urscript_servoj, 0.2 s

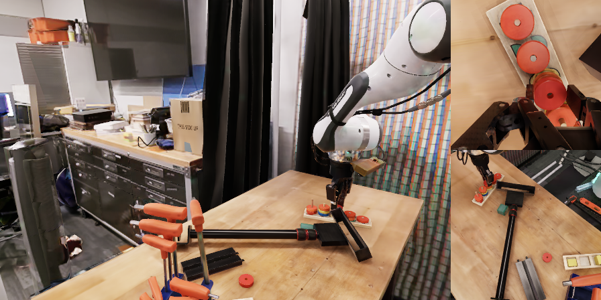R joints -31 24 -10 -115 7 139 -41, 465 -394 55, 0 0 -100, 8 100 0, 36. Camera 153 463 475, 68 -69 -25, -72 -70 -2
servoj([-0.5462, 0.4226, -0.1659, -1.9989, 0.1305, 2.4201, -0.7136])
rq_move(141)

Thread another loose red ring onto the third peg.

servoj([-0.5460, 0.4251, -0.1656, -2.0028, 0.1313, 2.4260, -0.7139])
rq_move(255)
